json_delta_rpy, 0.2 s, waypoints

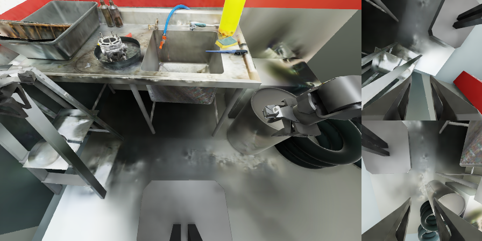R 399 -277 412, 9 15 -99, 100 -3 8, 45. L 443 514 450, -11 -6 -99, -90 -41 13, 39. Base. Camera 219 23 768, 50 0 -86, 0 -100 0

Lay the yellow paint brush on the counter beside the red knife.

{"right": {"grip": 0.46}, "left": {"position": {"x": 0.0, "y": 0.0, "z": 0.1}}, "base": {"forward": 10.1, "left": 0.4, "turn_left": 0.0}}
